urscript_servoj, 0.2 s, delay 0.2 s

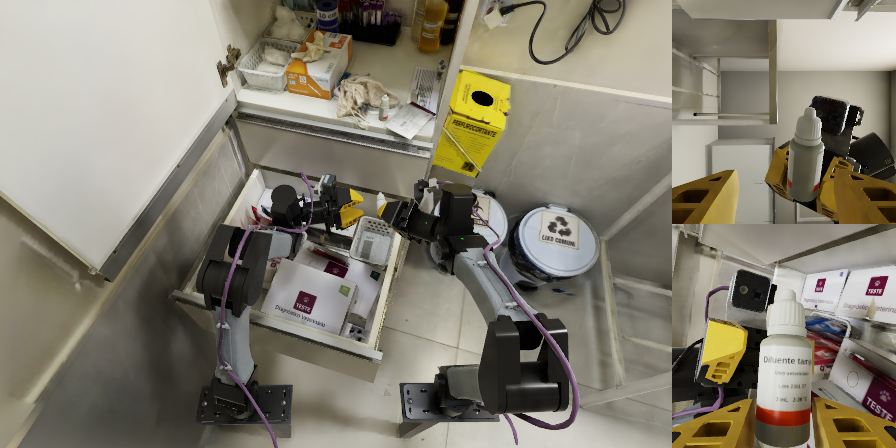R joints 2 78 50 -4 -46 44, 365 -97 -95, 57 74 -36, 10 -49 -86, 24. L joints -15 118 61 65 68 -99, 406 -38 -115, 12 -99 5, 2 6 100, 45. Camera -128 9 590, 56 1 -83, -1 -100 -2
servoj([0.0371, 1.3533, 0.8765, -0.0613, -0.8086, 0.7684]) # right
rq_move(188) # right
servoj([-0.2593, 2.0523, 1.0601, 1.1371, 1.1834, -1.7311]) # left
rq_move(132) # left

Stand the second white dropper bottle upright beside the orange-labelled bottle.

rq_move(255) # right
servoj([-0.2785, 2.0758, 1.1041, 1.2663, 1.2206, -1.7492]) # left
rq_move(128) # left
